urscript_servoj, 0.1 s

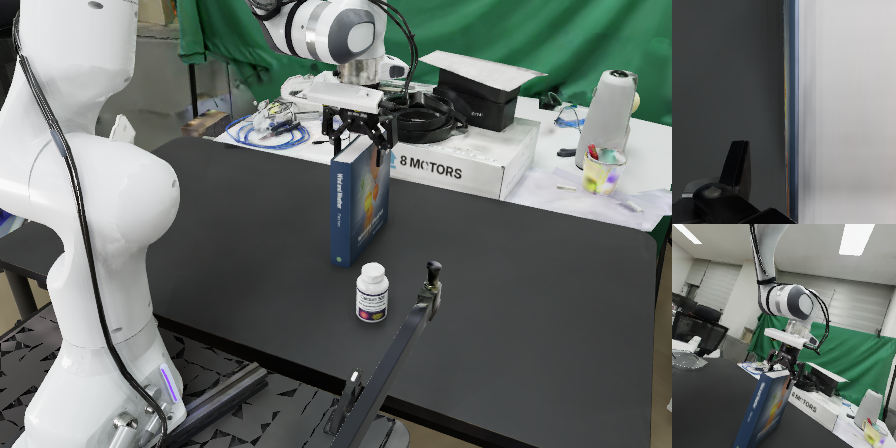R joints 0 20 -7 -116 5 136 -11, 596 -75 195, 0 0 -100, 0 100 0, 84. Camera -397 -517 717, 76 38 -52, 44 -90 0
servoj([-0.0041, 0.3477, -0.1276, -2.0220, 0.0828, 2.3755, -0.1944])
rq_move(1)

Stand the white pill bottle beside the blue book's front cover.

servoj([-0.0025, 0.3477, -0.1290, -2.0150, 0.0774, 2.3680, -0.1924])
rq_move(0)
